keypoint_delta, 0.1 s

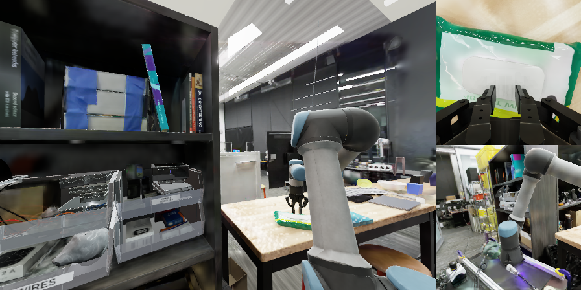R 466 385 909, 1 100 1, 99 0 -17, 26. Camera 459, 0 -2 100, 100 1 0

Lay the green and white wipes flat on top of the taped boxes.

R499502505504500498495500498
